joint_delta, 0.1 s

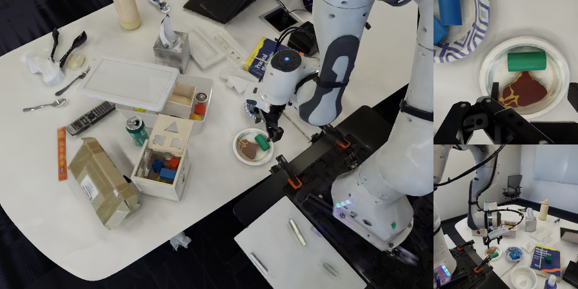R joints -1 28 -8 -154 -61 184 -25, 342 19 104, 0 -1 -100, -97 22 0, 77. Camera 60 470 978, 35 -30 -89, -63 -78 1

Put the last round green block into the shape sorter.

R501514481504479521480501
